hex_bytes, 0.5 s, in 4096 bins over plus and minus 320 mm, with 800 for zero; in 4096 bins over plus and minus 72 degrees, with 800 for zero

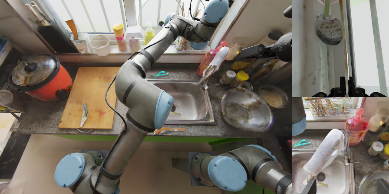R 374 332 318, 0 85 52, 100 1 -2, 88. L 371 338 733, 40 29 87, -90 -6 43, 6. Camera 941, -1 90 44, 100 2 0

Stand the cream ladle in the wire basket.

8008008008008008000008A57F882F800800800FF9
